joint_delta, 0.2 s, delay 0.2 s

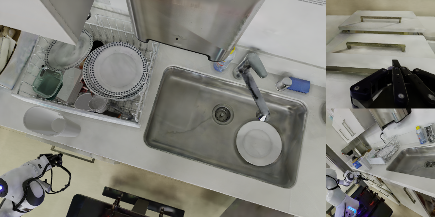R joints 105 67 -35 -114 42 168 46, 324 460 -124, 38 -10 -92, 3 100 -9, 0. Camera 465 -50 1077, 20 6 -98, 28 -96 0

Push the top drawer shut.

R456535482557460482505499
